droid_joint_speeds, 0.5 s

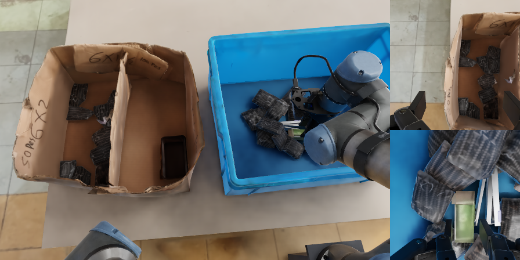R joints -68 -92 -131 -50 92 -62, 409 -321 64, -6 0 -100, 99 -12 -6, 34. L joints -45 -53 -111 -84 71 41, 371 417 425, 48 2 -88, 0 -100 -2, 88. Camera 117 77 836, 38 -7 -92, -8 -100 4

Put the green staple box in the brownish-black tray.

[0.01, -0.08, -0.05, 0.14, 0.00, 0.01, 0.65, 0.00, 0.00, 0.00, 0.00, 0.00, 0.00, 0.00]
